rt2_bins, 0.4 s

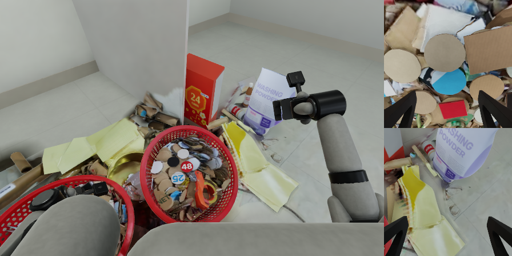R 591 -284 477, 75 -13 -65, 2 -98 22, 89. L 316 444 225, 3 0 -100, -84 -54 -2, 68. Base. Camera 65 60 914, 70 0 -72, 0 -100 0

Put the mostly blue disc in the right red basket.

0 128 128 128 128 128 128 4 120 141 115 128 131 127 58 128 128 128
